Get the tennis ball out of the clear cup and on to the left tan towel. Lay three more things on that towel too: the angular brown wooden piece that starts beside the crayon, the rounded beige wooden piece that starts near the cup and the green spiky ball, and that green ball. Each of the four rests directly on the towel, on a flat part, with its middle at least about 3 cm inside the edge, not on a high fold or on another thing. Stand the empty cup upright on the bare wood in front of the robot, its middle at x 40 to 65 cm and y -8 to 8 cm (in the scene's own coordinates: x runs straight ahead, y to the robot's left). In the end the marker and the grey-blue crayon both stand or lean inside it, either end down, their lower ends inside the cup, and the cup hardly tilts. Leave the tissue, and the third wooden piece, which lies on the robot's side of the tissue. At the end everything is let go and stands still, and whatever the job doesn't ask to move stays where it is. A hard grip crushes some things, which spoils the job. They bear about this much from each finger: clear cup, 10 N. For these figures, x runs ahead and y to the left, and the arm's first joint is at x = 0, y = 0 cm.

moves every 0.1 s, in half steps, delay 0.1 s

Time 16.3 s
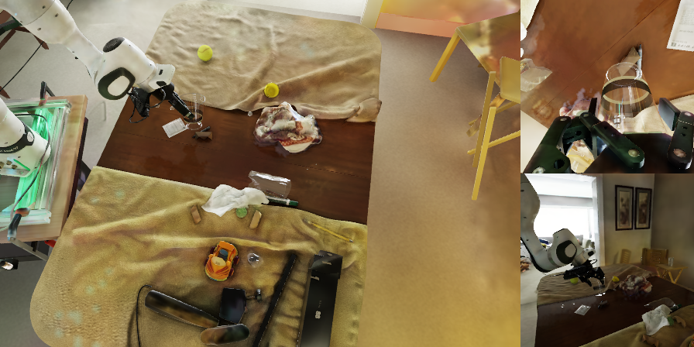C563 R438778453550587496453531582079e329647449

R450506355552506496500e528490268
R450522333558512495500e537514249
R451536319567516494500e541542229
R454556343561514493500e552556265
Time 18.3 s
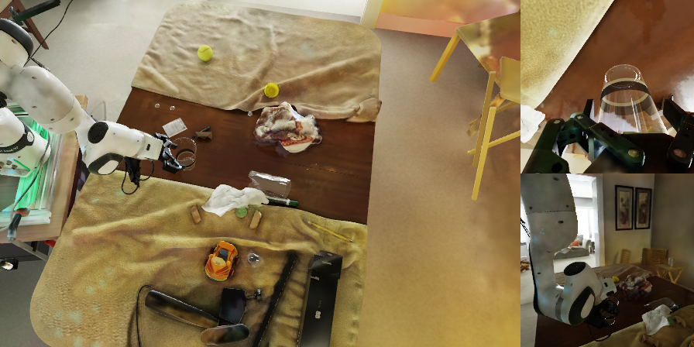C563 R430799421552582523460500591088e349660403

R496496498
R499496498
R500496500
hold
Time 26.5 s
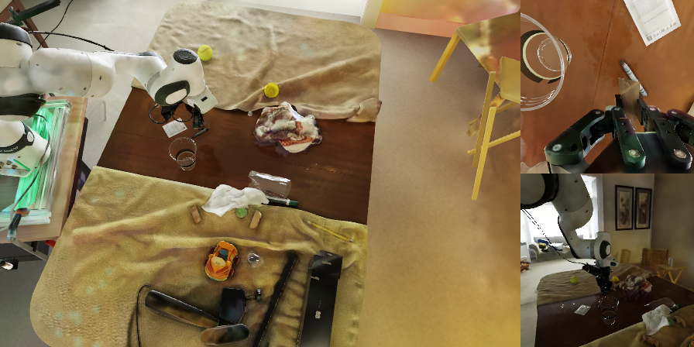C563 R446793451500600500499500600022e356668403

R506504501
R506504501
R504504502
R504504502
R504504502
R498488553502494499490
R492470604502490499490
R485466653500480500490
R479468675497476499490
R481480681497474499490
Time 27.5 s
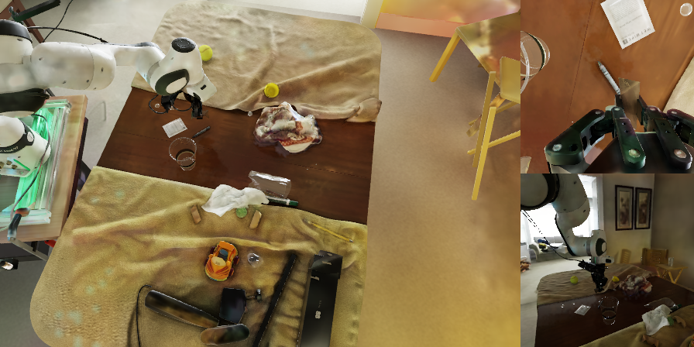C563 R444790465500600502492498600022e356668407

R484492679497474499490
R488508674497472499490e533536599
R493522671497470499490e538550603
R500556644497474499490
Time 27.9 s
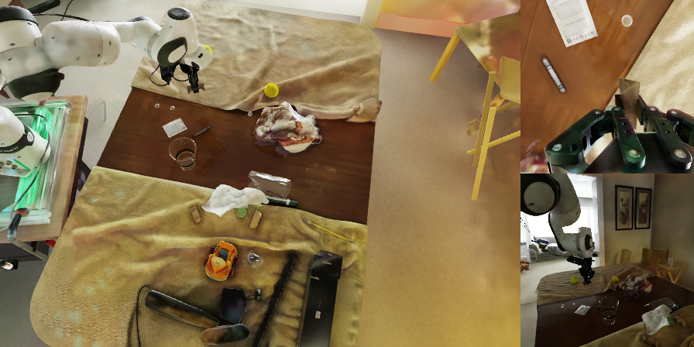C563 R439787493500600501476499597022e360670419

R504582616497478499490
R513604570497484499490
R522618536499490498490
R528602515501494497490
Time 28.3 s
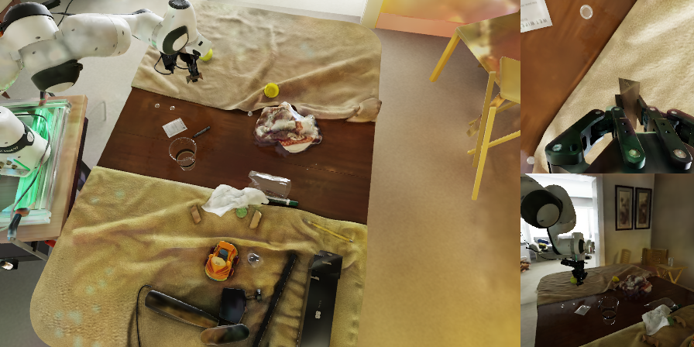C563 R436797510498600500466499594022e365677430

R530582510501496494490
R530548510502496492490e513534520
R527524514501496490490
R526506515501498490490
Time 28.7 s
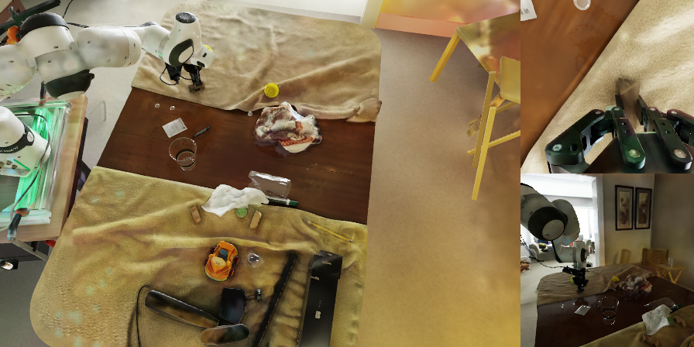C563 R436809509496600501465498594022e368685432

R523500514499498491490
R522500512500498493522
R518502510500498493522
R515502509500498493522
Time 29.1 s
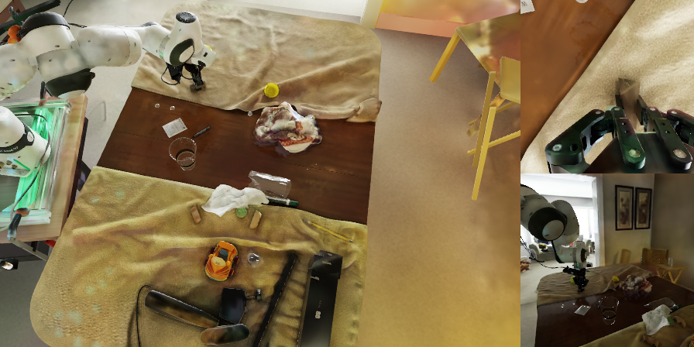C563 R438809510497600500464499593025e368686433

R510504505500498496515
R506502501500500496507
R503500498
hold
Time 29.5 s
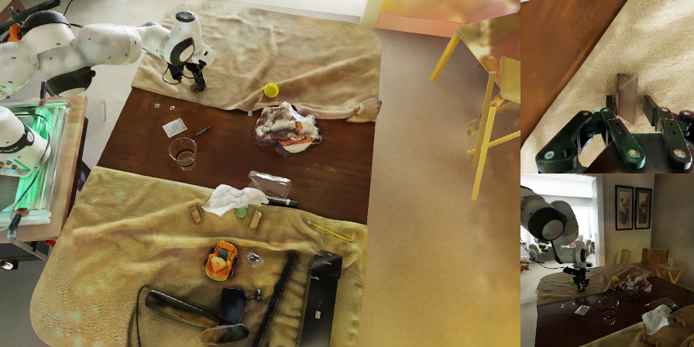C563 R439809511500600501464499593044e368686435

hold
hold
hold
hold
hold
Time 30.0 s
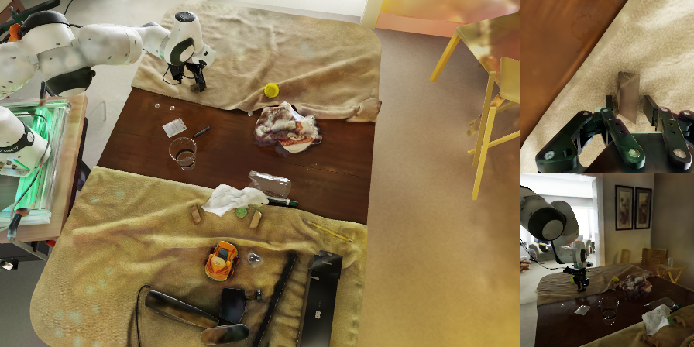C563 R440809511500600500463500593044e368686435

hold
R497500499
R496500500
R496470500
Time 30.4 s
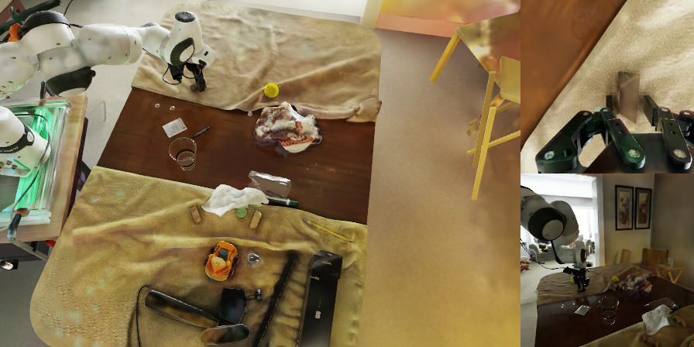C563 R440809511500600500464500593044e368686435

R496440500
R497398492499498506500
R495366480494496509500
R495378428486488523485
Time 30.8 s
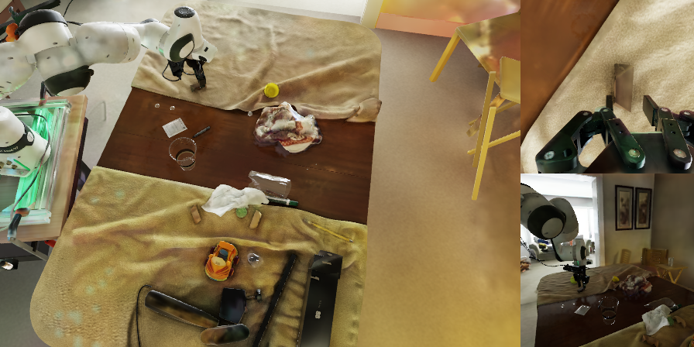C563 R441803512501600502465499594044e367684433

R499402385481480533485
R508442354480476540488
R516470344482476544500
R517490346486478546500e520540497
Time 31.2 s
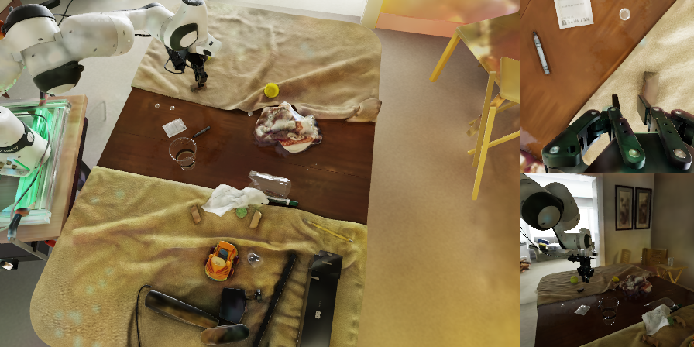C563 R443789495491599490458505591029e365678430

R519500352487478548500e525558510
R520520365487476548500
R522534380486476549500
R516566424490480541500
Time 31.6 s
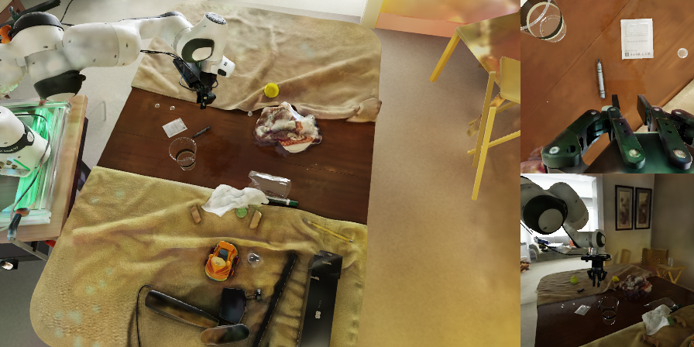C563 R446788468473594478449506586030e367682427

R512594459496486531500
R507580489499490522500
R503550501500494514500
R503514505502494511500
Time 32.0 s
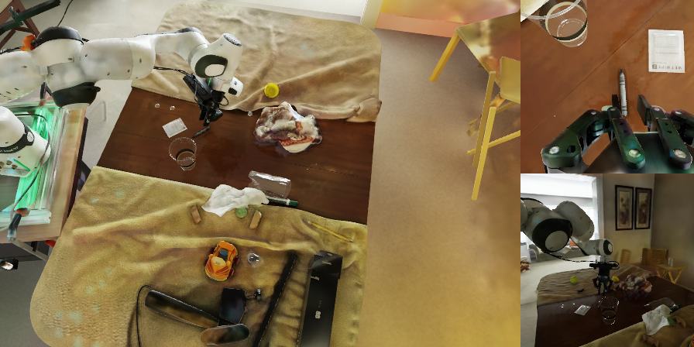C563 R447800459463589472444502583030e371695431

R506492506503496508500
R505484504503496508500
R502486503501496509500
R501494506501496506500
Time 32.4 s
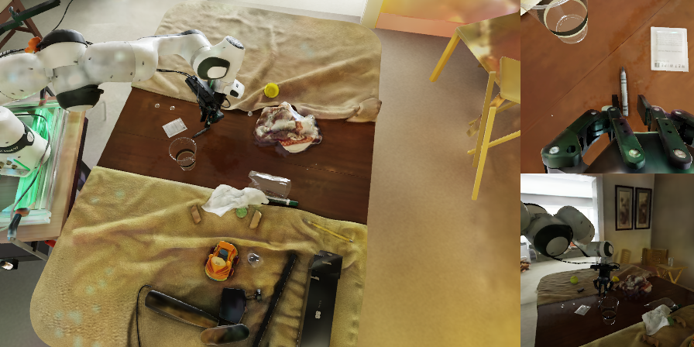C563 R448801459462588472443501582030e372699432

R501498506
R504500502
hold
hold
